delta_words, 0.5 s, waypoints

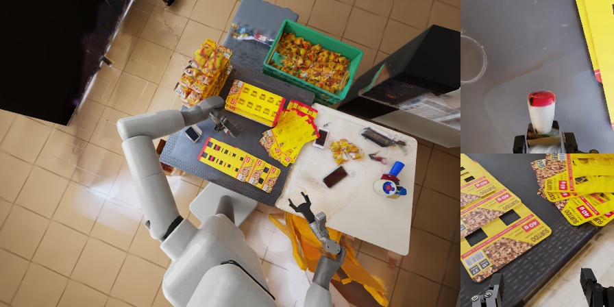R 365 865 -161, -42 41 81, 89 0 46, 72. L -48 909 244, 8 99 -7, -63 0 -77, 36. Camera 983, 0 100 9, 100 0 0

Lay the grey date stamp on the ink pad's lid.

R right 0 tipaway 0 L left 76 up 10 near 1 cw 9 close 36
